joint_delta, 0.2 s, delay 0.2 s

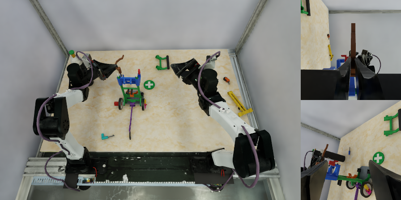R joints 16 72 44 23 -9 54, 396 -147 265, 91 41 -9, 16 -55 -82, 76. L joints 1 99 52 48 49 -90, 439 165 239, 67 -74 0, 0 0 100, 8. Camera -158 -46 946, 49 4 -87, 1 -100 -4

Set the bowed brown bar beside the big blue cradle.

R500500500500500500501 L501513498500504514492
